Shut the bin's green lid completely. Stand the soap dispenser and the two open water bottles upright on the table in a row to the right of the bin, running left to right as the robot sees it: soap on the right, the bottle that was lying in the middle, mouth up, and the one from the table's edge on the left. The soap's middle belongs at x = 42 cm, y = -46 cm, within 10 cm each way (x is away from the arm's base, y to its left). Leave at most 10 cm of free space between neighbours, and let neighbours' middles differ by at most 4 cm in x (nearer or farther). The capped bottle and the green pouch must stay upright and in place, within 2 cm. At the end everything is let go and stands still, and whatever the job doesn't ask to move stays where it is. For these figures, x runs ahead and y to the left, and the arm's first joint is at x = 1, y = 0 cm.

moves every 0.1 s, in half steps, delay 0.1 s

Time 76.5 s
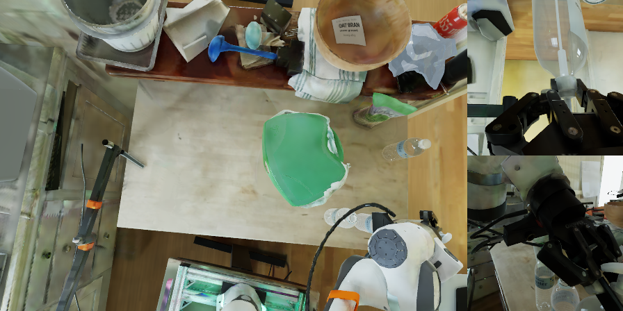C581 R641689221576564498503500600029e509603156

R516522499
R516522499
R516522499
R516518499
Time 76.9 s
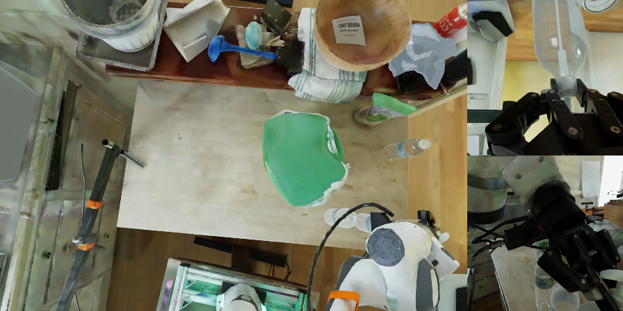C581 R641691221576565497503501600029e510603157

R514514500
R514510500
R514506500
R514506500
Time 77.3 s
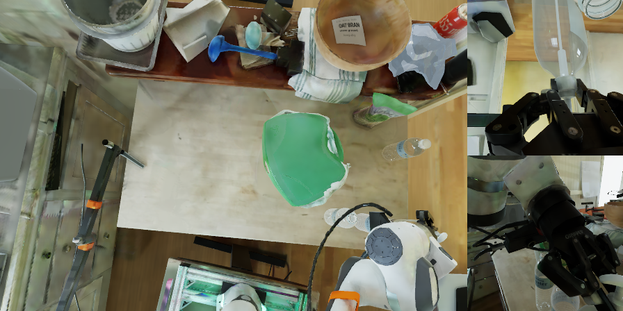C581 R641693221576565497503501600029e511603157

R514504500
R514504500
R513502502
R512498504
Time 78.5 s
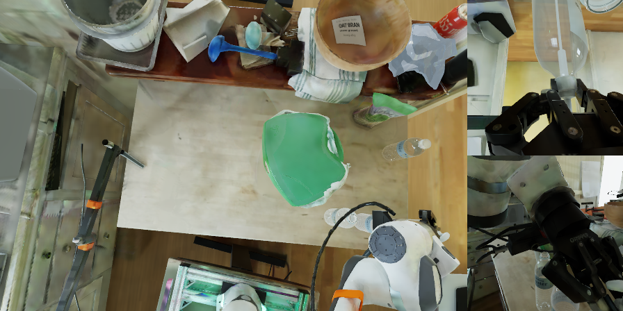C581 R643693221576565496505500600033e513603158

R497500500500500500533
R497500500500500500524
R496500499500500500514
R496500499500500500505
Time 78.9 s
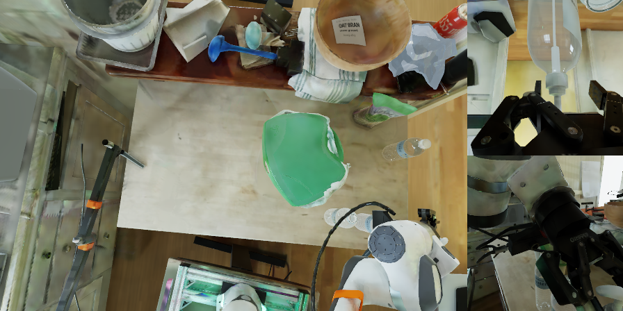C581 R643693221577564496505500600069e513603158

R496500499
R497500498
R497500498
R497500498
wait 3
R476478500
R456454501
R434422500
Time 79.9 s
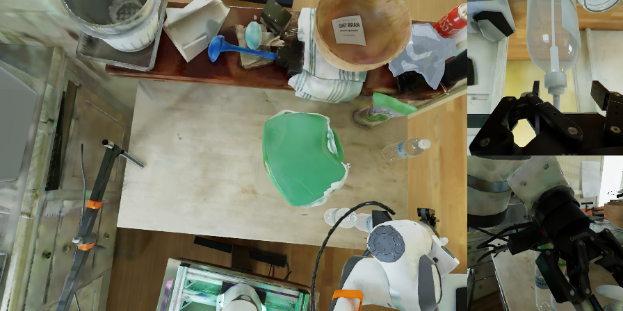C581 R642692221577564497505500600071e511603157

R419396494
R422376489
R430368485
R445378484
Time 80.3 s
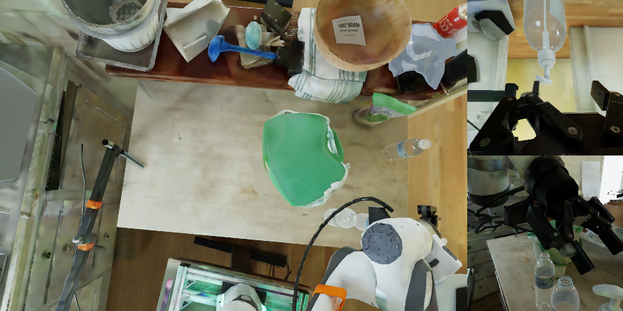C581 R633677223577563496506499600071e499603153

R457392485
R474434489497496505500
R489468495498496506500
R500492500497496508500
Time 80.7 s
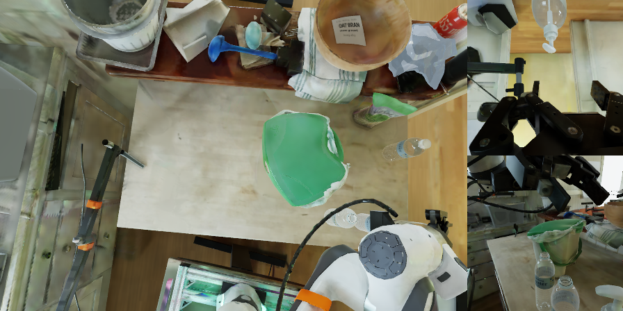C581 R626661221578562496506499600071e488605147

R506506502497496508500
R506506502497496508500
R507506505498496506500
R505504506498496506500
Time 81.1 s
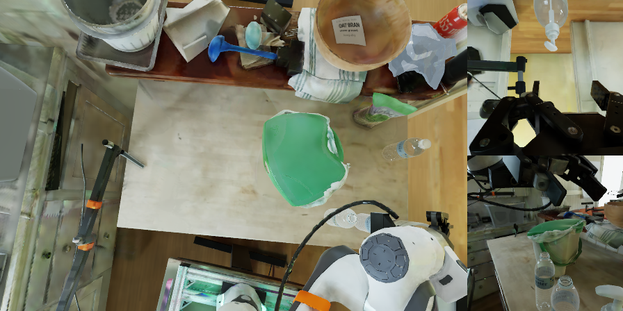C581 R626660221578563496506499600071e487605147

R505504506
R505502506
R505500506
R503498502
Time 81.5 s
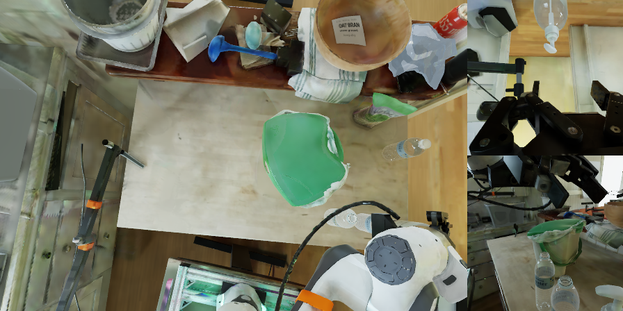C581 R626661221576564496505500600071e488605147

hold
hold
hold
hold
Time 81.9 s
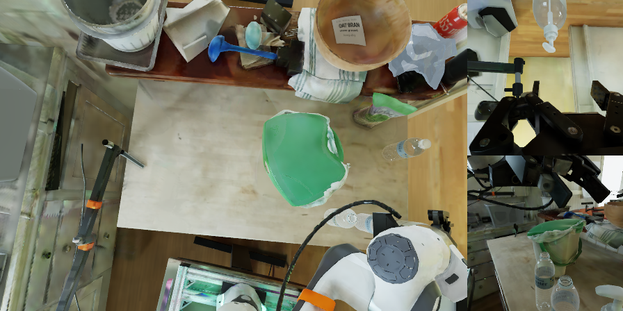C581 R627661221576564497504500600071e489604147

hold
hold
hold
hold
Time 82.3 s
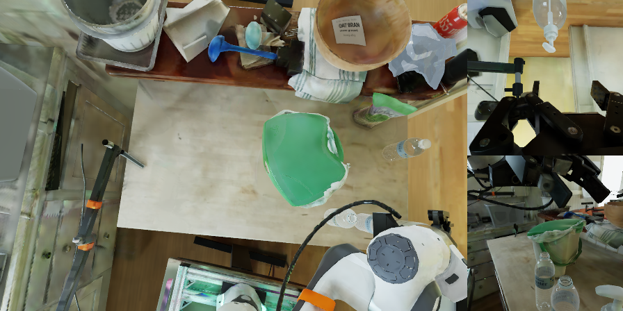C581 R627661221576564497504500600071e489604147

hold
hold
hold
hold
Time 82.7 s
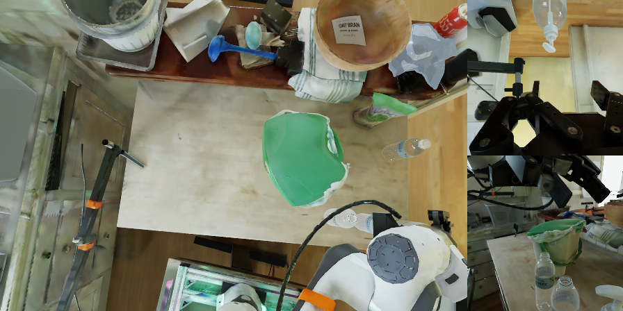C581 R627661221576564496504500600071e489604147

hold
hold
hold
hold
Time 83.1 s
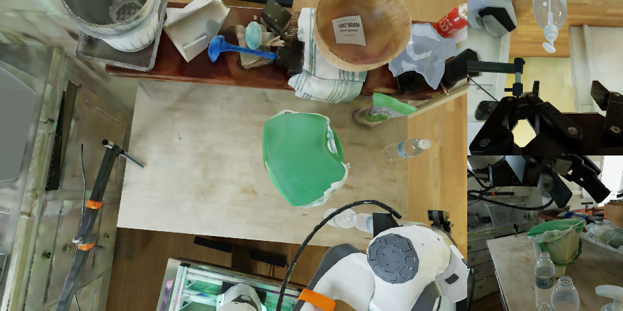C581 R627661221576564496504500600071e489604147

done
